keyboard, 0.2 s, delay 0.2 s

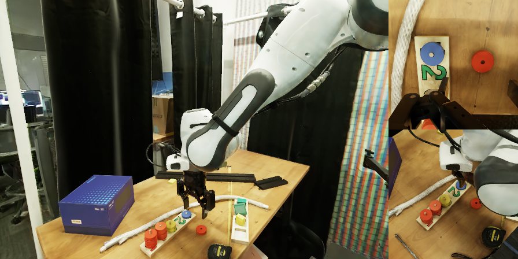R -4 421 547, 1 100 1, 76 -1 -65, 71. Camera 495, 0 24 97, 100 2 0

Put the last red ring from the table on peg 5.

> f18 x1
